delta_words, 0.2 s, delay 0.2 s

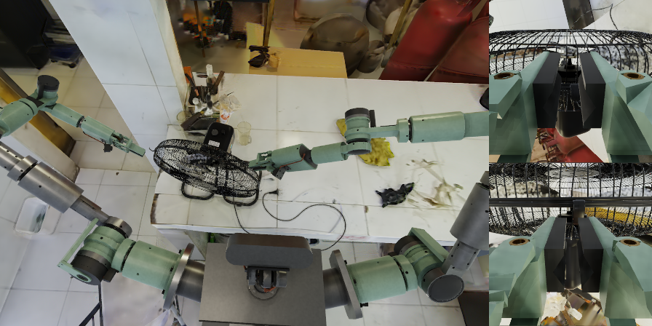R 36 797 422, -72 66 21, -66 -75 9, 8. L -370 860 510, 85 43 -30, -35 89 27, 12. Camera 1235, 0 88 48, 100 0 0

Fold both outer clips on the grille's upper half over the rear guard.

R left 13 down 2 away 2 tipnear 1 tipright 1 close 8 L right 12 down 9 away 12 tipnear 1 tipright 1 close 12
